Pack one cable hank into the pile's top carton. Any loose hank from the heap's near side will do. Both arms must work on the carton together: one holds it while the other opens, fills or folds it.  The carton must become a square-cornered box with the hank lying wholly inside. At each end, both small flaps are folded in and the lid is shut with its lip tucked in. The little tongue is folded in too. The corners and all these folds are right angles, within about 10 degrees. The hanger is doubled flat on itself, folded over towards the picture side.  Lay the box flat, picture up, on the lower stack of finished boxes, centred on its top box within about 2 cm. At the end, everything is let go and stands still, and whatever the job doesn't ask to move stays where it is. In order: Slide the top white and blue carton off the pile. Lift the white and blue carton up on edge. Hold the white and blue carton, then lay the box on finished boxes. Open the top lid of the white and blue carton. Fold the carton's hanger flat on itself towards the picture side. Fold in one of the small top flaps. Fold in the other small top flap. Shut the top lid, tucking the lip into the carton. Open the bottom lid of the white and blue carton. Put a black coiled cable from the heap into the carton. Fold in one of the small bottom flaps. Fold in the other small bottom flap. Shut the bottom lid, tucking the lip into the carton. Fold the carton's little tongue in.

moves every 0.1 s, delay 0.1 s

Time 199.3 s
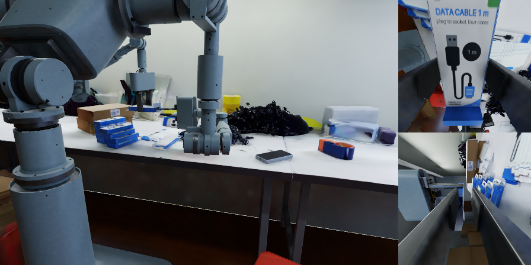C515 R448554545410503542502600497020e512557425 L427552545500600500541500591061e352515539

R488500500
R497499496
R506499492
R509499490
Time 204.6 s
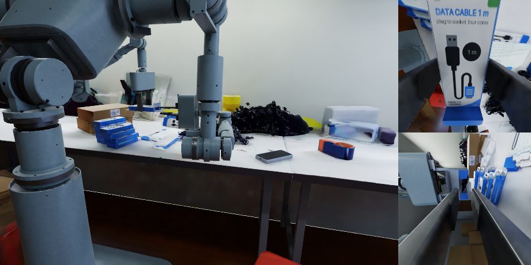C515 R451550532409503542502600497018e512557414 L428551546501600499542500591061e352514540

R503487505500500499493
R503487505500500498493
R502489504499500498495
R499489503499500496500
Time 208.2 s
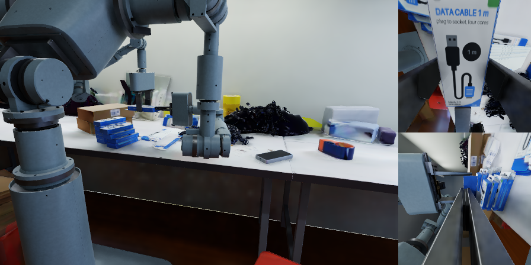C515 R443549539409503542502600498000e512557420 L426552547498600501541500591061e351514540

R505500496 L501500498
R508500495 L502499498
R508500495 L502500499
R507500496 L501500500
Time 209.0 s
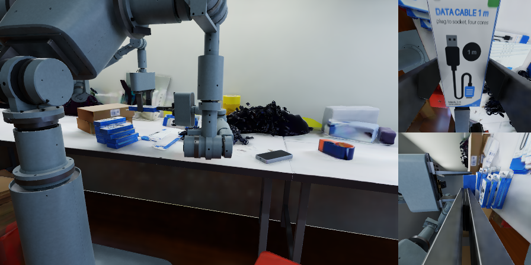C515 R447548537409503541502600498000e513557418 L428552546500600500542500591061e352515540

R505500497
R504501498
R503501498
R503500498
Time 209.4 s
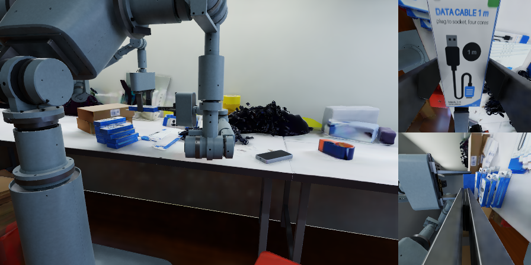C515 R448548536409503541502600498000e514557417 L428552546500600500542500591061e352515540

R503500498
R503500499
R503500499
R502500499
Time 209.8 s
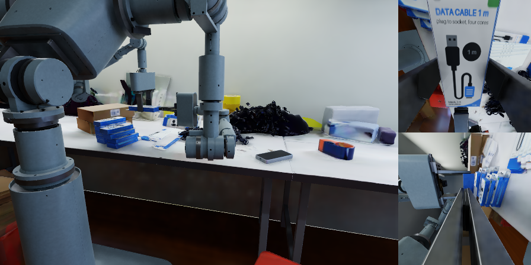C515 R449548535409503541502600497000e515557417 L428552546500600500542500591061e352515540

R502500499
R502500499
R502500499
R502500499
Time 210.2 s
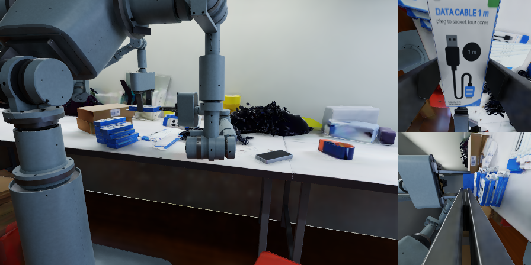C515 R450548535409503541502600497000e515557416 L428552546500600500542500591061e352515540

R502500498
R502500498
R502500499
R503500499
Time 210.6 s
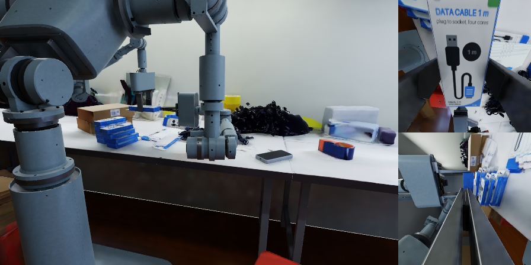C515 R451548534409503541502600497000e516556416 L428552546500600500542500591061e352515540

R502500499
hold
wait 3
R500506501
R501512502
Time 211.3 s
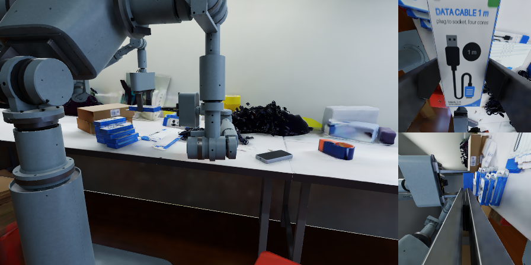C515 R452548534409502541502600498000e516556415 L428552546500600500542500591061e352515540

R501514501
R501514501
R500513502
R495511504
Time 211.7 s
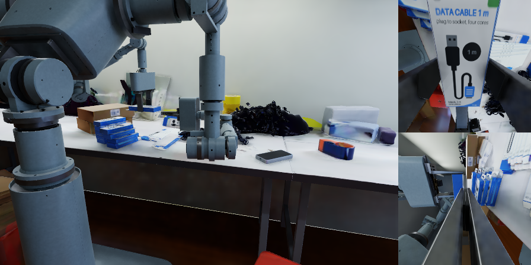C515 R452555534409503541502600498000e515556415 L428552546500600500542500591061e352515540

R491508505
R490507505
R493505503
R493499503
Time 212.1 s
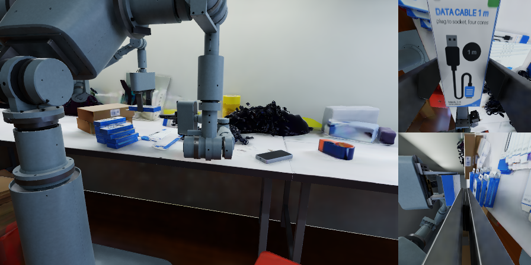C515 R449558536409503541502600497000e513557417 L428552546500600500542500591061e352515540

R490494504
R491494504
R496491502
R499488501
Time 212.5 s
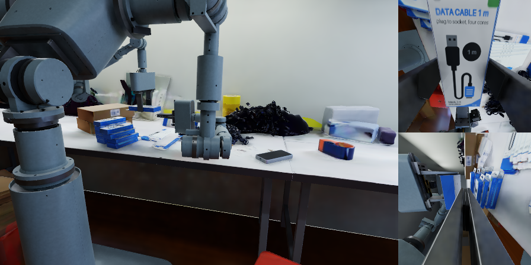C515 R446556537409503541502600497000e512557418 L428552546500600500542500591061e352515540

R500490500
R498490501
R496488502
R494490502
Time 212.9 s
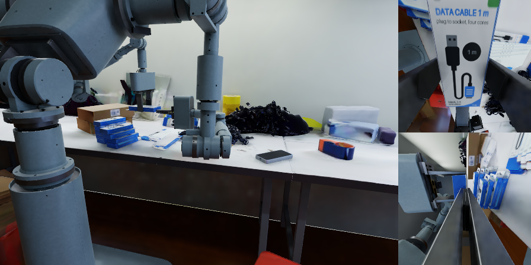C515 R445552538409503541502600497000e512557419 L428552546500600500542500591061e352515540

R493494503
R492497503
R491498503
R498498499
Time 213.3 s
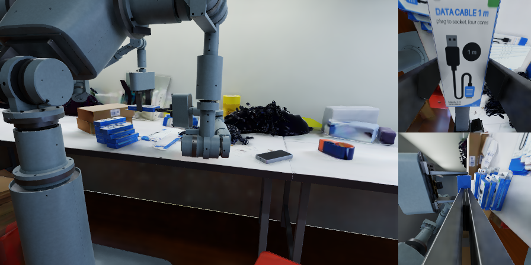C515 R443551539409504542503600497000e512557420 L426551547499600500541500591061e352514540

R505498495
R507499495 L502500498
R507499495
R506499495
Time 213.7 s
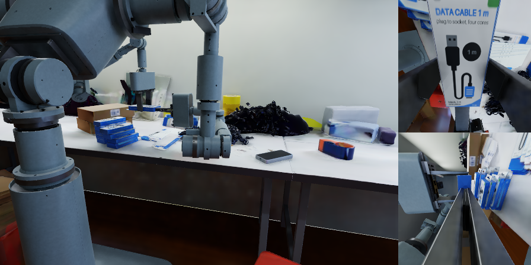C515 R445549538409503542502600498000e512557419 L428551546501600500541500591061e352514540

R506499496
R505500497
R505500497
R504500497
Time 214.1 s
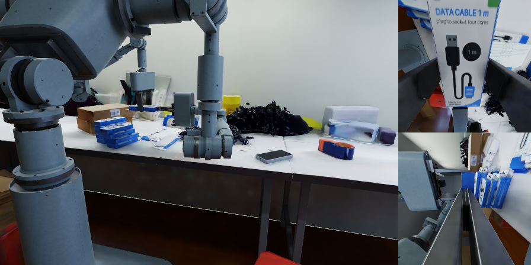C515 R447548536409503541502600498000e513557418 L428551546501600500541500591061e352514540

R504500497
R504500498
R504500498
R503500498
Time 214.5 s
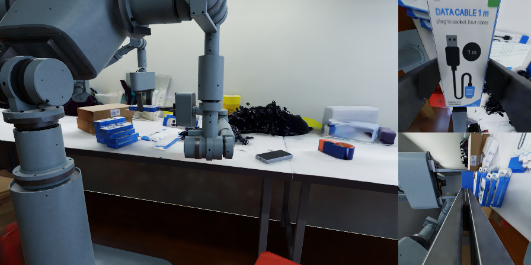C515 R448548535409503541502600498000e514557417 L428551546501600500541500591061e352514540

R503500498
R503500498
R502500499
R502500499
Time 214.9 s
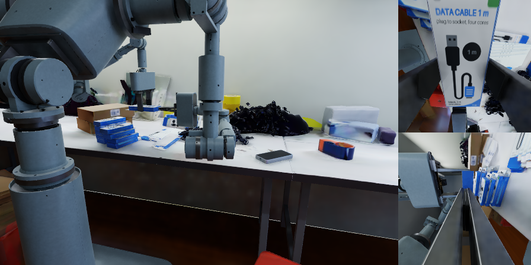C515 R449548534409503541502600498000e514557416 L428551546501600500541500591061e352514540

R502500499
R502500498
R502500498
R502500499
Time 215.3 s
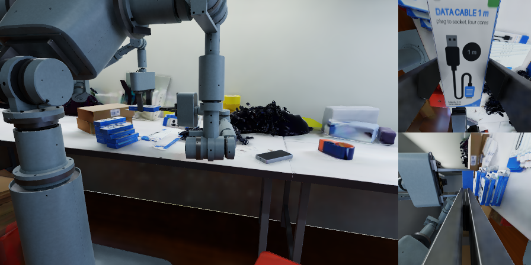C515 R450548534409503541502600498000e515557415 L428551546501600500541500591061e352514540

R502500499
R502500499
R502500499
R502500498
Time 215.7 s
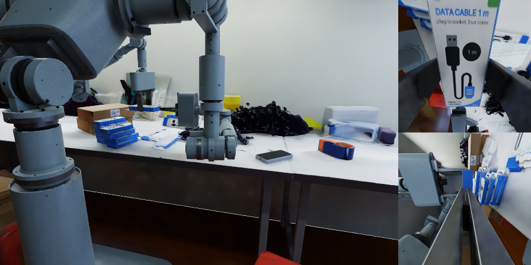C515 R451548533409503541502600498000e515556415 L428551546501600500541500591061e352514540

R502500499
hold
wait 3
R500505503498500493514 L494501499500509500490
R500509506495499487508 L488503498500517500490
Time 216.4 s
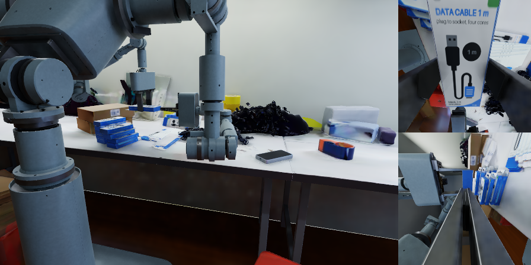C515 R451549533409505541504600496004e517556415 L428551545501600499544500590061e351515540

R500508507495499485500 L486504499501518500490
R501509507496499485500 L487503499501518500490
R501509507496499485509 L487503498500518500490
R501509507495499485509 L486504498500518500490
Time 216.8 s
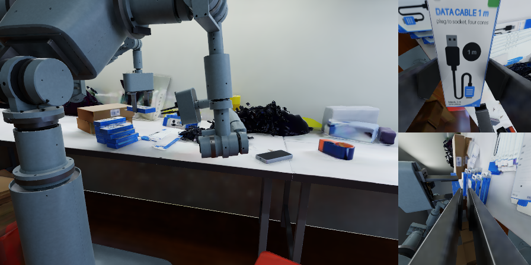C515 R452553536412527539525596488009e526554422 L422552545501600500567499574061e345515542

R501508507495498486507 L486504499500518500490
R501508507496499486505 L486503499500518500490
R501508508496499485507 L486503498500518500490
R500508508495498485505 L486503498500518500490
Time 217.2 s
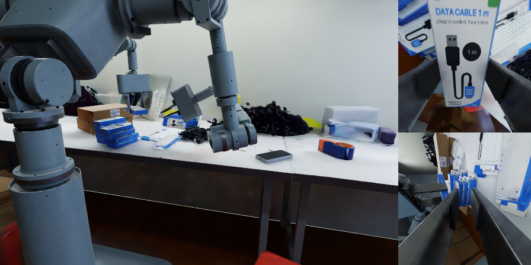C515 R452558538420549534545587481021e533551433 L417554544501600500585499552061e339515544

R500507509496499485507 L486503499500518500490
R501507508496499485505 L486504499500518500490
R501508507495499486506 L487504499500518500490
R500508509495499485505 L487503499500518500490
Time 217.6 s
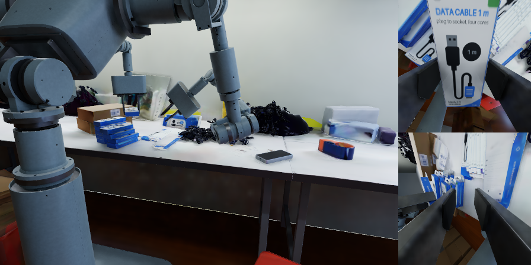C515 R453562541433568528564573475032e536546448 L411556543501600500596499527061e332515546

R500507508496499485507 L486503499500518500490
R500506508496498486506 L486503498500518500490
R500508508495499486507 L486503498500518500490
R500507509495499485505 L486503498501518500490
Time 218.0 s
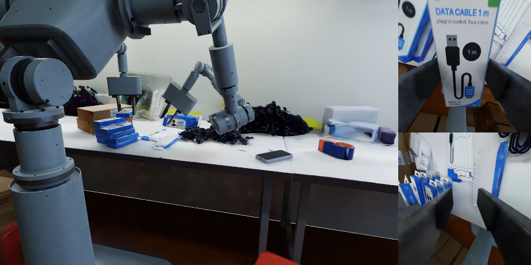C515 R454566544449584520578555471042e535540463 L406557543501600499600499499061e326514547

R499507508496499486506 L486503499501518500490
R499507509496499486505 L487504499500519500490
R500507509495499486507 L487503499500518500490
R500507508495499485506 L486503499500518500490
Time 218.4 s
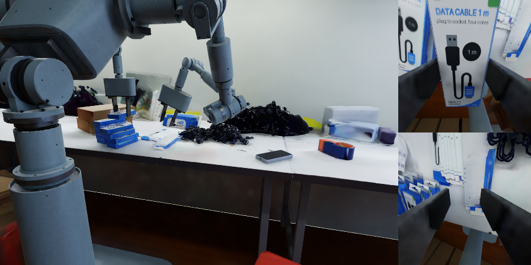C515 R454570547468594512589534468052e529533478 L400558542501600500595499470061e319513549

R500507508495498486507 L486504499500517501490e487502498
R499506508496498487505e486475529 L487504499500515501490e489503497
R499504505498499491500e494480521 L493503498500510500490
R501502504498500493505 L496505500500505500490
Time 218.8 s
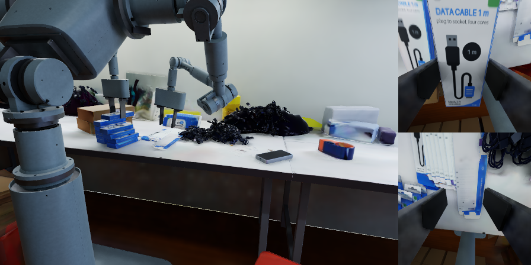C515 R454572550489599505594512469060e522524490 L395560542500600500585500448061e314513548

R501503503497500493505 L497508500500503500490
R499504503498500494500 L496508500500502500490
R499503503498500494500 L496508501500502500490
R500502502498499495500e495488510 L498506501
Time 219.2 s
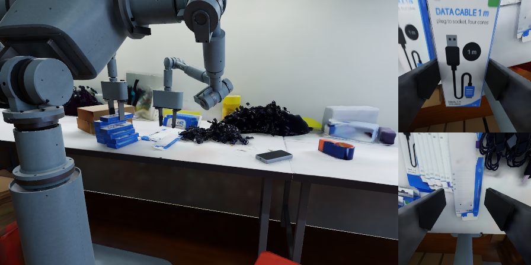C515 R455574551498600500595502468065e519519495 L394563542500600500583500444061e312514548

R499501502e500491507 L498505500
L499505500
L499506500e499508494
L499505501e500508494
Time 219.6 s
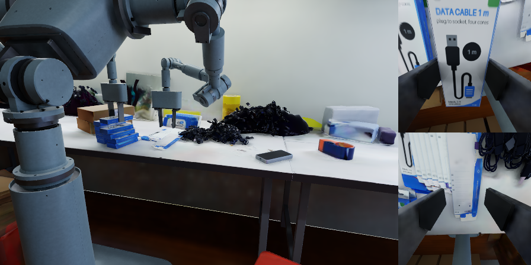C515 R455575551500600500595499469065e518517497 L393565542500600500583500444061e311515547

L500505500
L499504500
L499504500
L500503500
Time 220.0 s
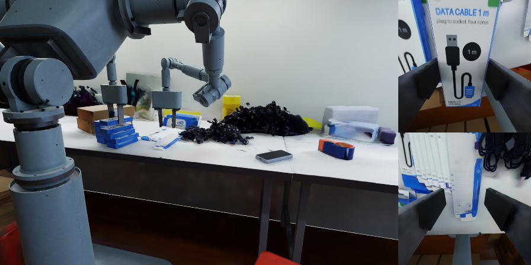C515 R455575551501600500595499469065e518517497 L393566542500600500583500444061e310517546

L500503500
L499503500
L499502500
L500502500
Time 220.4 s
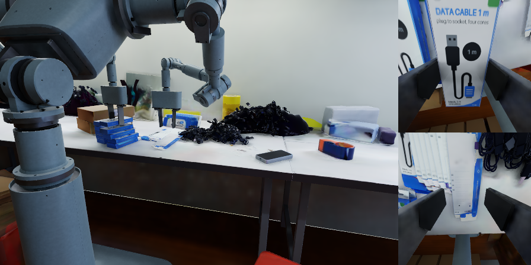C515 R455575551501600500595499469065e518517497 L393567542500600500583500444061e310517545

L500502500
L500502501e501506495
L500502501e501507495
L500503499
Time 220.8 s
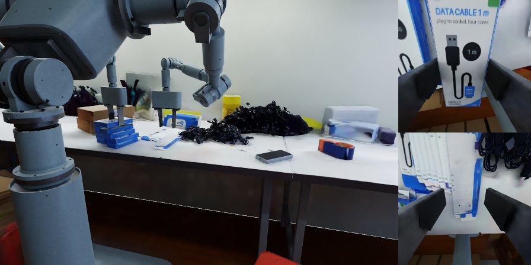C515 R455575551501600500595499469065e518517497 L392569542500600500583500444061e310518544

L500503499
L499503500
L499502500
L500502500
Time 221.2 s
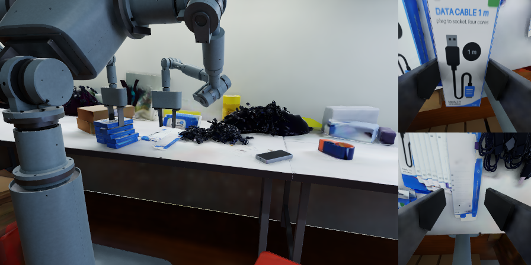C515 R455575551501600500595499469065e518517497 L393569542500600500583500444061e310520544

hold
hold
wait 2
R501504499501500502495 L500501500
R502508499501501503495 L500503500
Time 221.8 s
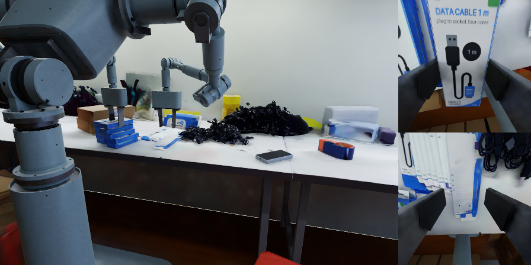C515 R454575552500600500595500469064e518517497 L393570542500600500583500444061e310520543

R502510498501501502493 L500502500500501500507
R502510498501500502493
R502510498501500502493 L500500500500500500514
R503511498501500502493 L500500500500500500507
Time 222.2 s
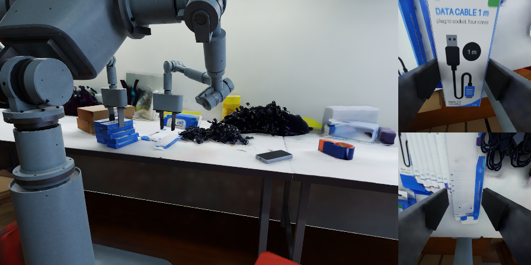C515 R455579551496600502595504469054e521520494 L393570542500600500582500443066e310520543

R502510498501500503493 L500494500
R502509498501500502493 L500488500
R502506499500500501495 L500490501
R502506499500500501493 L500490500e504502499
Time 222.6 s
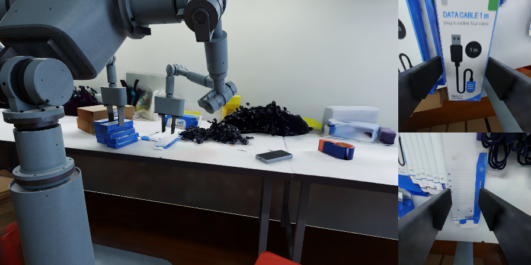C515 R456582550493600503595508469044e523523491 L392568542500600500582500443069e310519544

R501507499501500502493 L500487500e506501500
R502507499 L502488500
R502505499501500501493 L501488500500500500505
R501504499501500501495 L500487501500500500505
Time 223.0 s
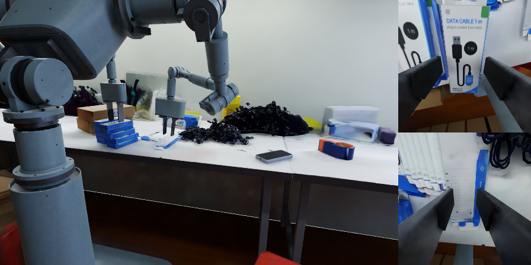C515 R456585550491599504594510469035e525524489 L392563542500600500582500443071e312519544

R501504499 L500488501
R501503500 L501489500
R501503500500500501500 L501491500
R500503500 L500491500
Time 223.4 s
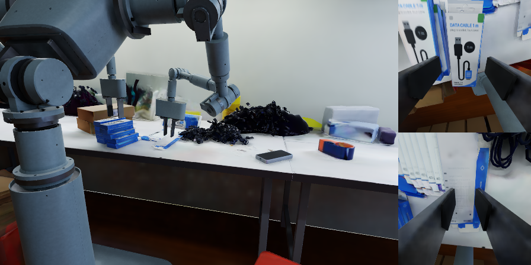C515 R456586550490599505594511469032e525525488 L392559542500600500582500443074e313517546

R501502499 L500493500e504503498
L501494500500500500506e504504498
L501494499500500500506
L500494500
